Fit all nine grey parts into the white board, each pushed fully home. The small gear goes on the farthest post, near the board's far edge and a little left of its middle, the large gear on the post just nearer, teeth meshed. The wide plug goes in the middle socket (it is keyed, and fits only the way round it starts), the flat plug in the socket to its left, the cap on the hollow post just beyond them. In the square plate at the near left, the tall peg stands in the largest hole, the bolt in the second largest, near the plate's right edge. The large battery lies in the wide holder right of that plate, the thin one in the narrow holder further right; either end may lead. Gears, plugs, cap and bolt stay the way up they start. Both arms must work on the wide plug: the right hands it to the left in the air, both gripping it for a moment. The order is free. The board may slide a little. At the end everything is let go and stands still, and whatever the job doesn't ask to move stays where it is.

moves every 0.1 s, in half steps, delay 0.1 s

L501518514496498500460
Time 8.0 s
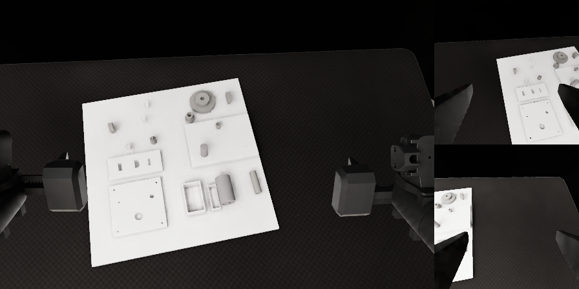C565 R559624301496564577600500504087 L435622301498563578600502501087

L503536528490496499460
L505564551482494496460
L505582565478494496479
L505592573476492496500
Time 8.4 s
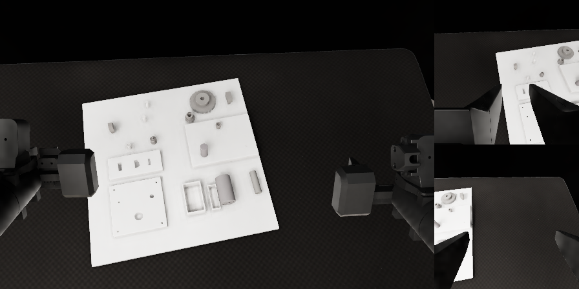C565 R559624301496564577600500504086 L436631308497569572600502503028

L506592575476492498500
L506592577476492496500
L506590575476492496500
L508592575474492495500
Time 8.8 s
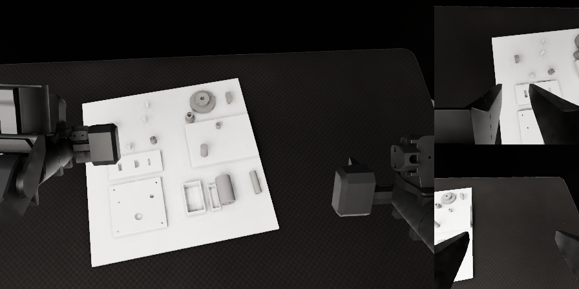C565 R559624301496564577600500504086 L437650323495581559600500508027

L508590575474492497500
L506590575476492498500
L506590575476492496500
L505580565478492496500
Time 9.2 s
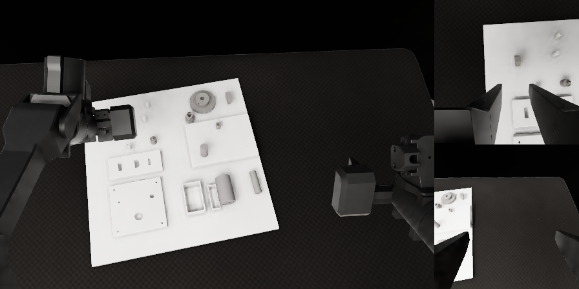C565 R559624301496564577600500504086 L438670337494590543599500514027

L504566557482494496500
L504544539488496499500
L503530526492496499500
L501514512
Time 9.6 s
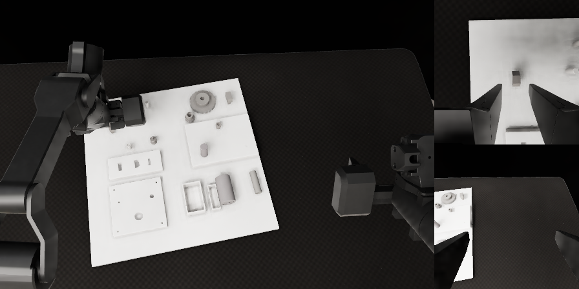C565 R559624301496564577600500504086 L439682347494594532598501518027

L500504504
hold
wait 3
L499510506500498500500
L497520510498494500500
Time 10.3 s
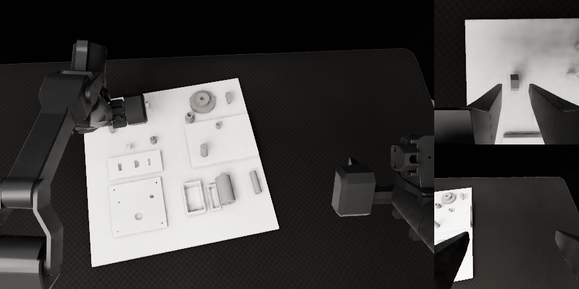C565 R559624301496564577600500504086 L440684348493595531598501518027

L499526506
L502524502
L500520500
L500514500
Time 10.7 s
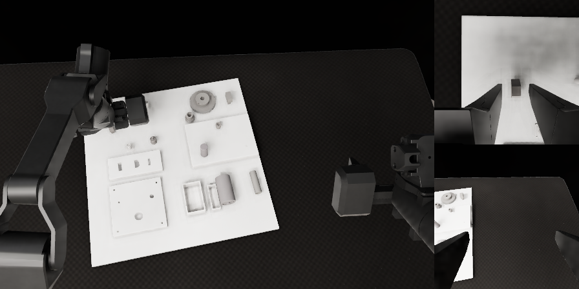C565 R559624301496564577600500504086 L439688349493595530598501521027

L500508500500500500473
L500502500500500500473
L500502498498500500487
L500500500500500500494
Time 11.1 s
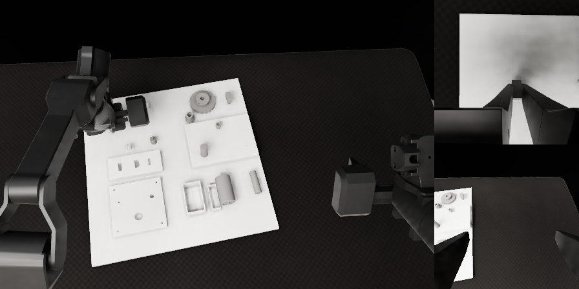C565 R559624301496564577600500504086 L439689349493595530598501521007

L500502500500500500494
L500500500500500500494
hold
hold
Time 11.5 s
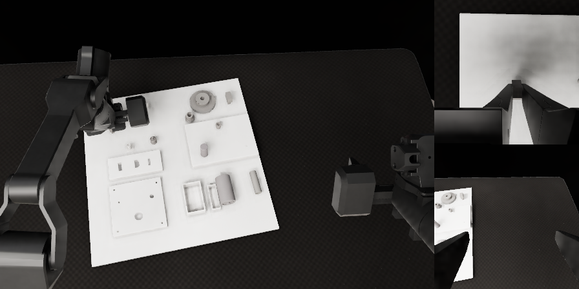C565 R559624301496564577600500504086 L439689349493595530598501521007

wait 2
L503482490500502498494
L504462478498502496494
L516470439497502486494
L528488404496502477494
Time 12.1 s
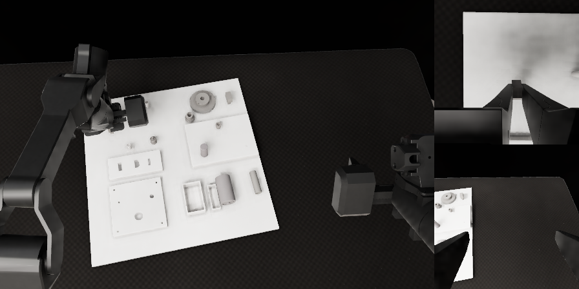C565 R559624301496564577600500504086 L440685345495595530598499520007

L530508401496504477494
L525510412496502481494
L518510444499502488494
L512512465499502492494
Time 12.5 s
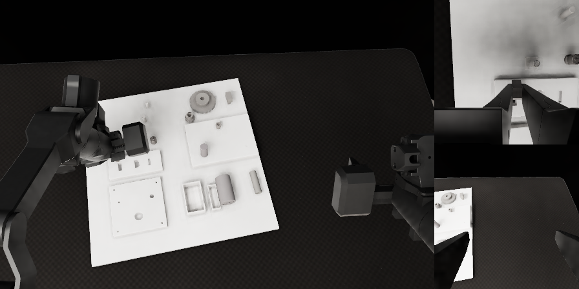C565 R559624301496564577600500504086 L445685328509596527597486519007

L505506486
L500500496
hold
hold
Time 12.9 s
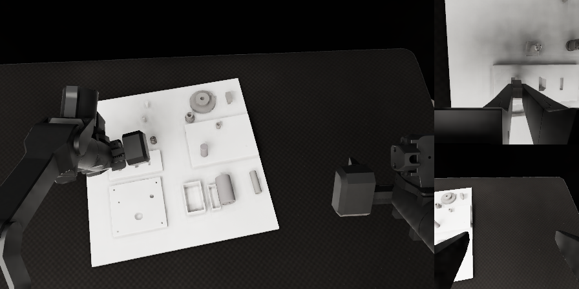C565 R559624301496564577600500504086 L446686325511596527597483519007

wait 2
L502504500
L506508501502500500494
L504508500
L500508500
L494504503
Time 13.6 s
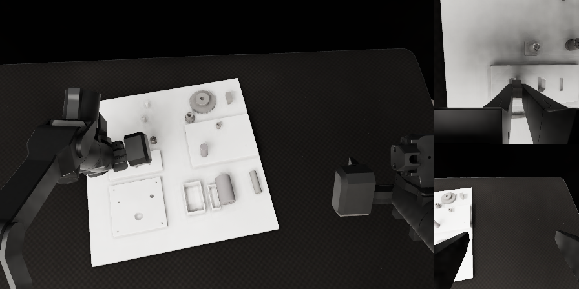C565 R559624301496564577600500504086 L447687325511595528597483518007

L492502503
L496502504503498510494
L500504500504498521494
L504504498505500527494
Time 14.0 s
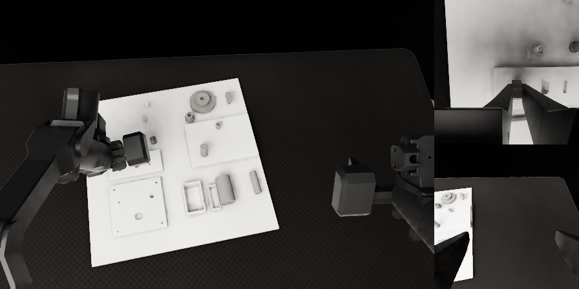C565 R559624301496564577600500504086 L446688325508595529597487519007

L506504499505498527494
L504502498502498516494
L500500500501500506494
hold
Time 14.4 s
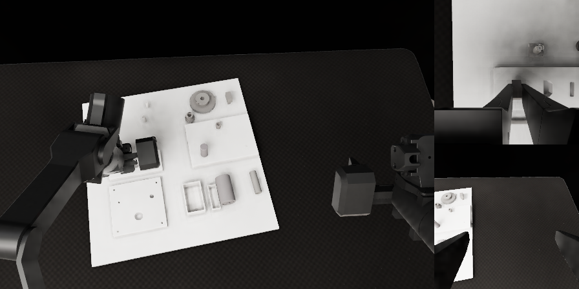C565 R559624301496564577600500504086 L447688325493595531598501519007

hold
hold
hold
L500508500
L500512502
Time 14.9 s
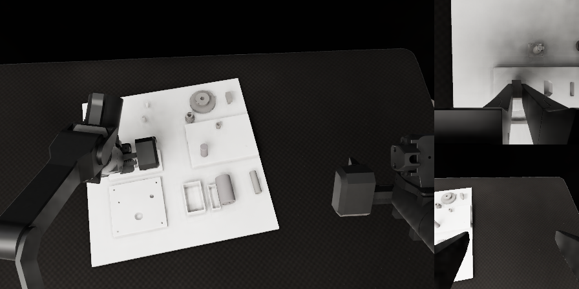C565 R559624301496564577600500504086 L447688325494595532598500519007

L500510500
L500506500
hold
hold
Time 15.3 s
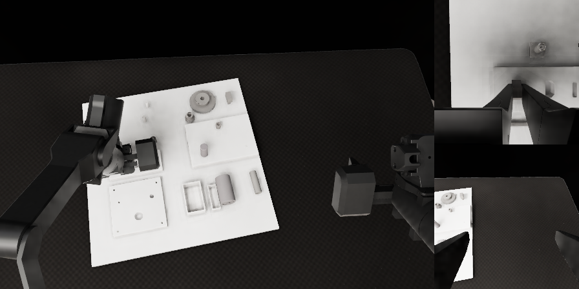C565 R559624301496564577600500504086 L447689325494595532598500519007

hold
L502498500500500500515
L500496500500500500515
L500498500500500500514
hold
L500482500
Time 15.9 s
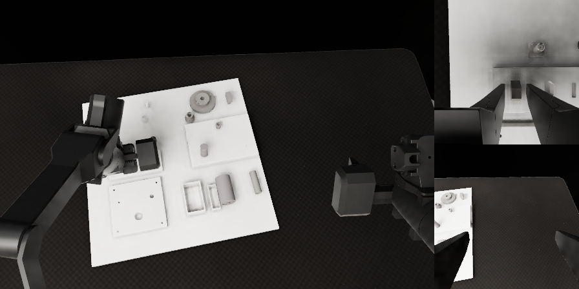C565 R559624301496564577600500504086 L447689325494595532598500518021

L500464498
L520456516498514500500
L540460536494526499500
L557480552492538501510
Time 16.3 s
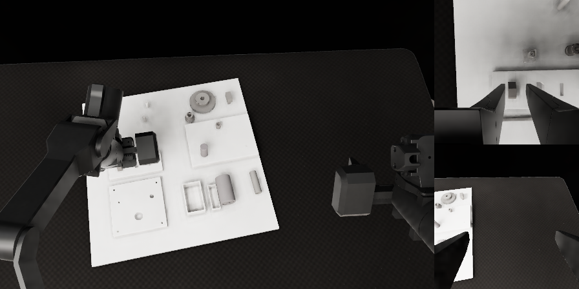C565 R559624301496564577600500504086 L449683328495595531599501514021

L562498557492542501510
L555508550494538501505
L546504543494530501500
L531502529496520502500
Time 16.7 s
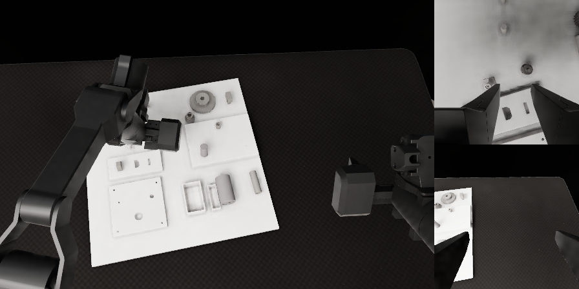C565 R559624301496564577600500504086 L460683338502597526599501487031

L520502518498514500500
L509502507498508500500
hold
hold
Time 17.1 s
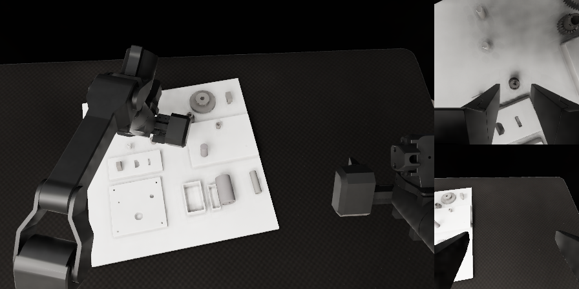C565 R559624301496564577600500504086 L464684341505597524598501478031

hold
hold
L500516500
L500532502
L500538500
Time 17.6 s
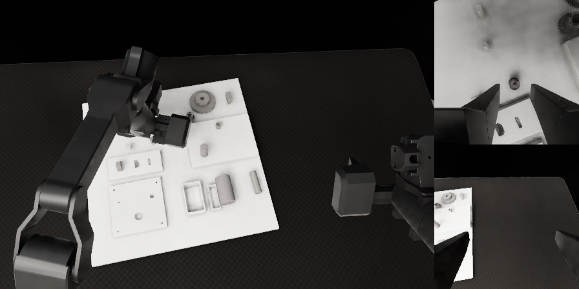C565 R559624301496564577600500504086 L464685341505597524598501478031

L500530500
L500522500
L498516502
L498508500500498500469
